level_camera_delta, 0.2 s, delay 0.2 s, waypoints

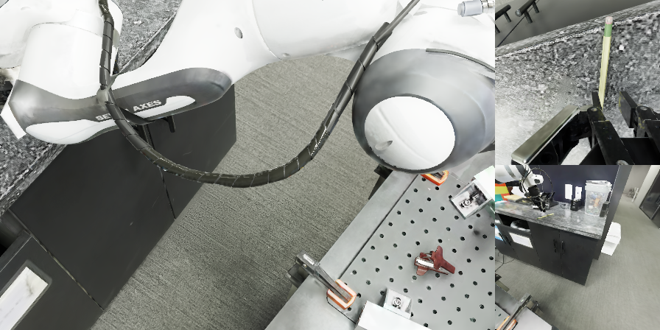R -338 761 511, -22 94 26, -76 0 -66, 28. Camera 817, 0 89 45, 100 0 0

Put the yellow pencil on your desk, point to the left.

R494538504500499500499
